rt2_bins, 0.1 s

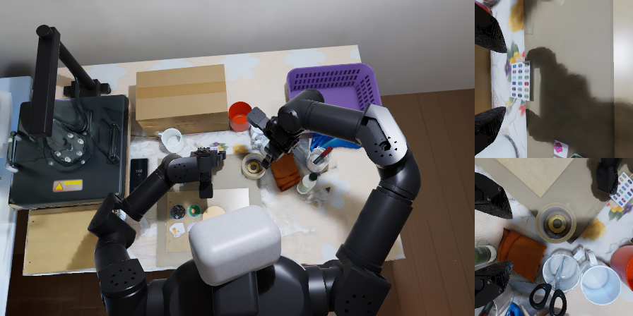R 407 -165 173, 0 0 -100, 64 -77 0, 60. L 489 71 50, 44 -3 -90, 6 100 0, 75. Camera 77 -13 1296, 29 -2 -96, -9 -100 -1

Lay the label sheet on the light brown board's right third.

0 128 128 128 128 128 128 89 128 128 127 128 128 128 45
